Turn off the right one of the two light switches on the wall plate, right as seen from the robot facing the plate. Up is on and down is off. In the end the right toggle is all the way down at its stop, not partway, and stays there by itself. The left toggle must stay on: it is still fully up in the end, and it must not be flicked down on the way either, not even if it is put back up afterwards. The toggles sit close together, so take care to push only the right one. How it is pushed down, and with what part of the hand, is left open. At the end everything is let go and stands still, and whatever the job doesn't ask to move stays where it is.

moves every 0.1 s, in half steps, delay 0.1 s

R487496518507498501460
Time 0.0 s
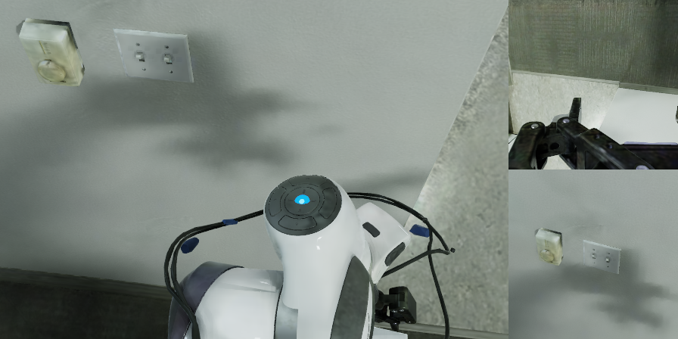C558 R538706317529596498405529513089e488635201

R474492533516496500460
R456488554526494501460
R448488563530494502460
R442488574534494503460
R442486577536494502460
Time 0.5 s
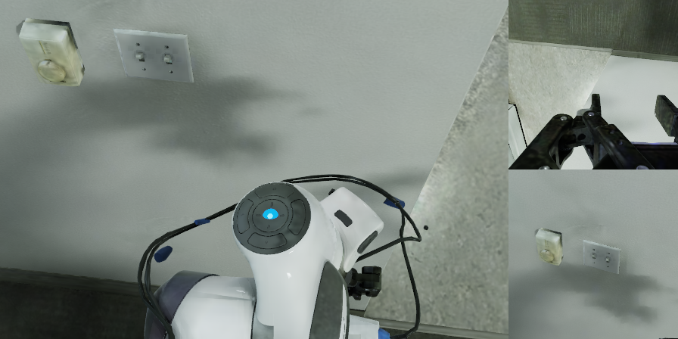C558 R528703330527594519404525514052e488636199

R441484578536492502460
R439486577534492503463
R441486578534494503472
R442486580536494502482
R442484580536494502492
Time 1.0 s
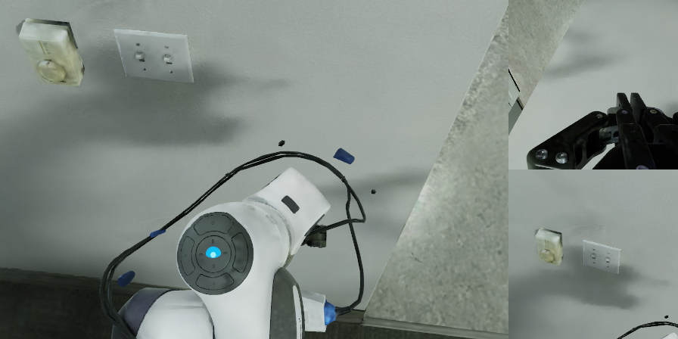C558 R512698351523584550403518514004e488635201

R442484580536494502500
R442484580536496502500
R442484580537496503500
R442484580536496502500
R449482575533498502500
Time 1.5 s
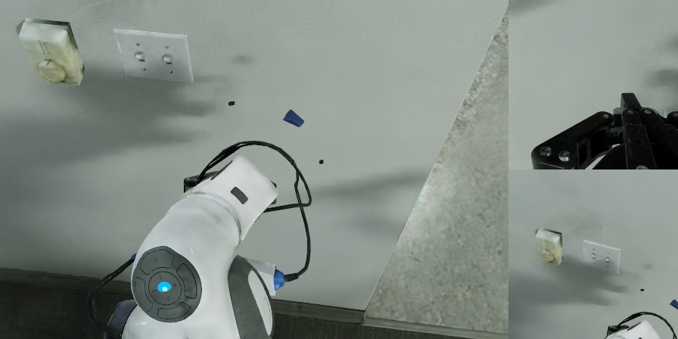C558 R496693372518563576402511514000e484634211

R468488549520500501500
R480484536517500499500
R475488532516498500500
R479498524510498501500
R483488523513500500500
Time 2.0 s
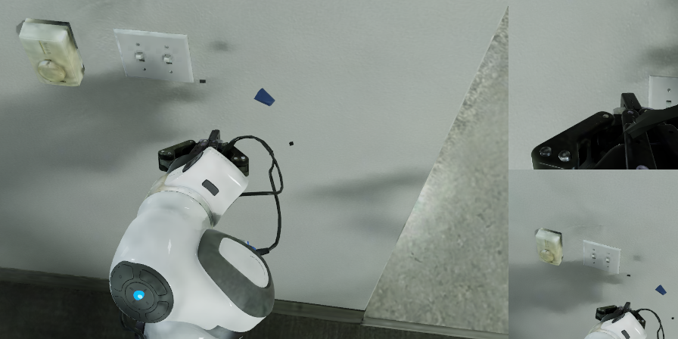C558 R488691383516548586401507514000e474635224

R473488535516500500500
R452494562527498499500
R441498581533496502500e342590601
R437490591538498501500e349610605
R438502587536498502500e376616599
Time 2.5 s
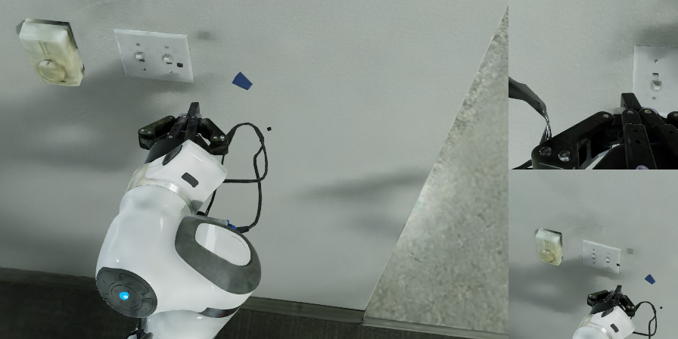C558 R478686395513531594401503513000e454645235

R458494559524498500500
R473478535516500500500
R493486515507500501500
R496504507
R500504500
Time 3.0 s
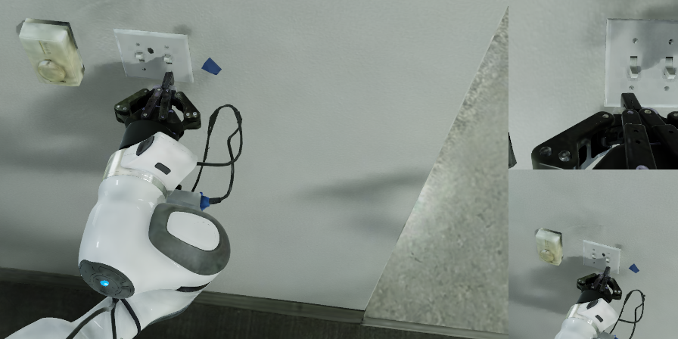C558 R469685407512514598401500512000e437662249

R503496500
hold
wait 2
R493496520
R489492541
R487490555
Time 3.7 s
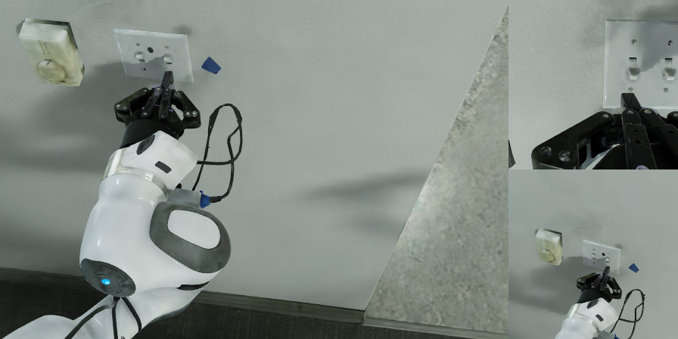C558 R469685409512514598401500512000e437663251

R490492555
R494496532
R496498523
R499500520
R497504521
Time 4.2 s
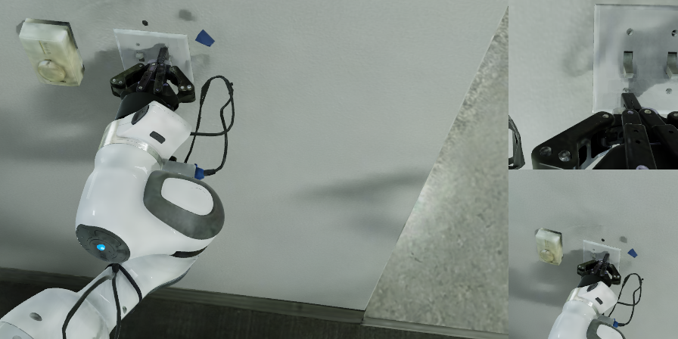C558 R467683418512514598401500512000e440664257

R501504517
R502514507
R500518503
R499520502
R500518500
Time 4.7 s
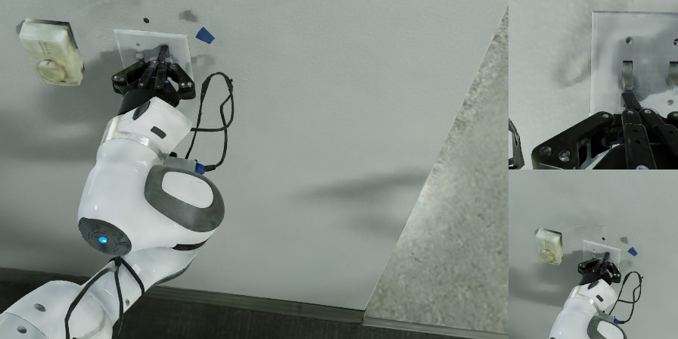C558 R467686421512515598401500512000e441666260

R502516501e500504503
R503512500e502498501
R503512500
R501512498
R500514500
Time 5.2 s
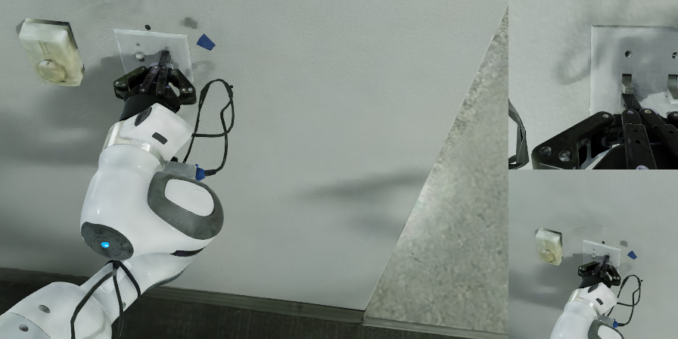C558 R467689421512515598401500512000e440667260

R500510500
R502502501
hold
hold
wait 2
R499494480500500500522
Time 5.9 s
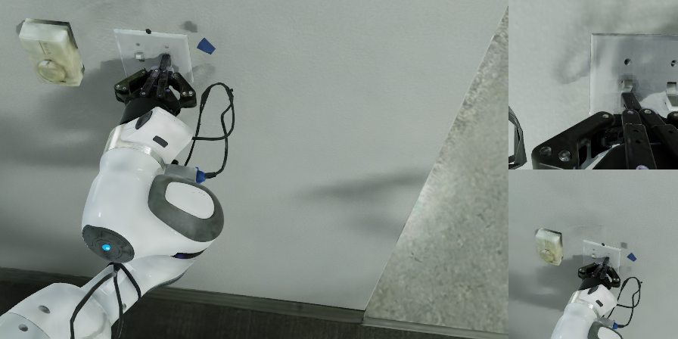C558 R467691421512515598401500512000e439668260

R496488462500500500522
R492484435500502500540
R493482425500502500540
R493482428500500500540
R497484436498500499540
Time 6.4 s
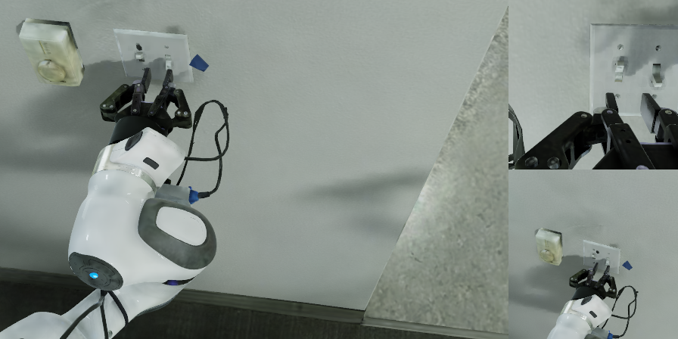C558 R465687409512514598401500512034e436664250

R498488456498500499540
R498494469499500502540
R500498487500502500531
R504500495500502500522
R501500498500500500513e505492497
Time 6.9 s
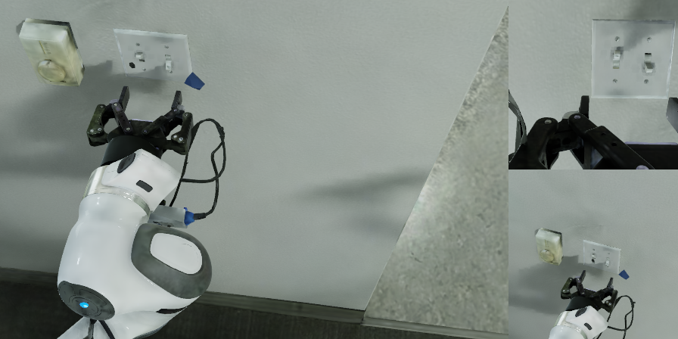C558 R464684400512514598401500512080e435661241

Re508490497
hold
hold
hold
hold
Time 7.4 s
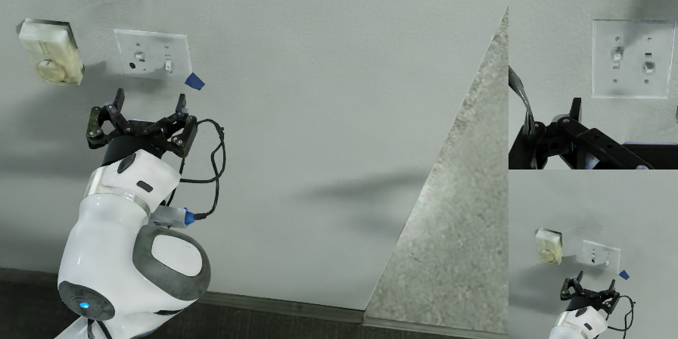C558 R464684400512514598401500512089e435660241

hold
hold
hold
hold
hold
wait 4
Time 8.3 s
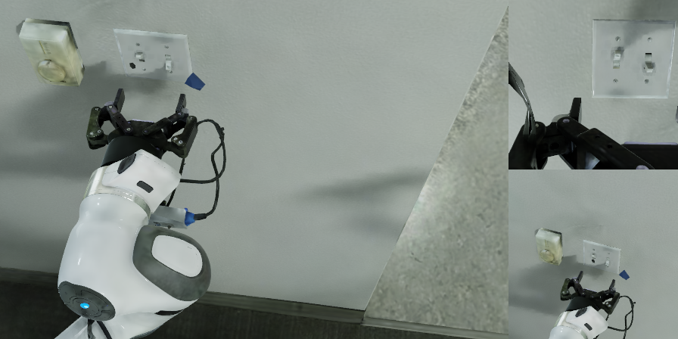C558 R464684400512514598401500512089e435660241

hold
hold
hold
hold
hold
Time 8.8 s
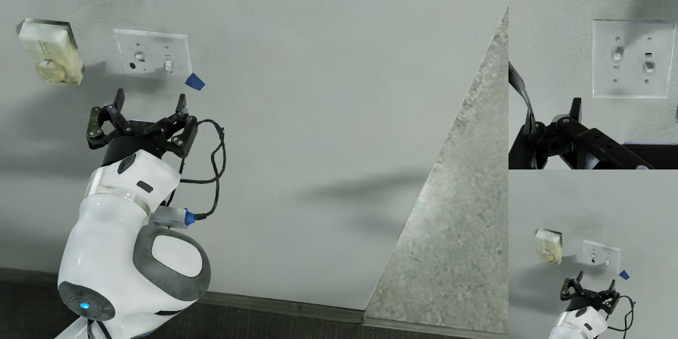C558 R464684400512514598401500512089e435660241

done
